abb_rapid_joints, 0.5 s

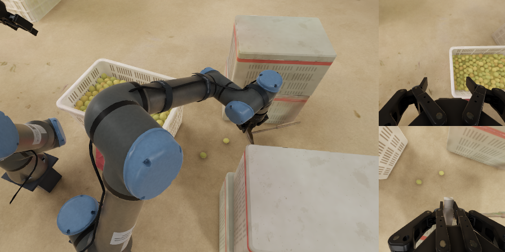R joints -117 -118 -87 -62 95 -63, 625 -483 283, 8 6 -99, 75 -66 2, 24. L joints -45 -54 -111 -85 71 41, 347 360 577, 46 10 -88, 22 -98 0, 88. Camera 42 -585 1073, 48 32 -82, 56 -83 0
T_ROB_R: MoveAbsJ [-116.8,-117.7,-86.9,-62.0,94.8,-63.0], vmax, fine, tool0;
T_ROB_R: g_MoveTo 24.3;
T_ROB_L: MoveAbsJ [-45.0,-53.5,-110.6,-85.3,70.7,41.3], vmax, fine, tool0;
T_ROB_L: g_MoveTo 87.6;

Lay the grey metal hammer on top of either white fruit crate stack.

T_ROB_R: MoveAbsJ [-119.9,-107.4,-68.9,-88.8,94.9,-61.6], vmax, fine, tool0;
T_ROB_R: g_MoveTo 0.0;
